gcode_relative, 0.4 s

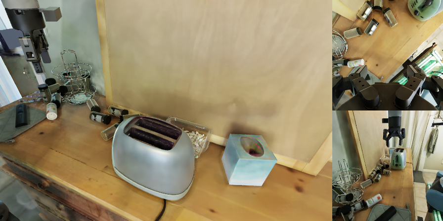R 337 -6 312, 0 0 -100, -71 -70 0, 85. Camera 35 -561 526, 75 34 -57, 44 -90 5

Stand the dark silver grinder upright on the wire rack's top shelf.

G91 G1 X70.2 Y14.0 Z-60.6 A6.6 B-2.4 C-16.7 S85.0
